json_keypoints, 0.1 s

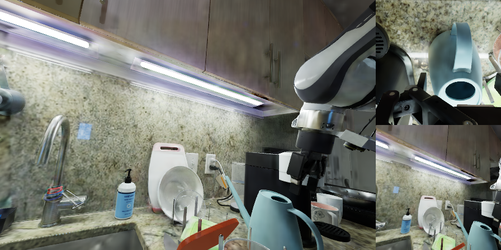R 540 -41 198, 20 -7 -98, 31 95 0, 88. Camera 492 490 292, 67 -73 14, -74 -66 9
{"arm": {"points": [515.7, -33.1, 315.5, 523.0, -92.6, 198.4, 556.1, 10.2, 198.0]}}

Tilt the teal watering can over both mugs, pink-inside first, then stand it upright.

{"arm": {"points": [515.0, -30.0, 319.2, 519.2, -88.9, 201.6, 554.2, 13.3, 201.2]}}
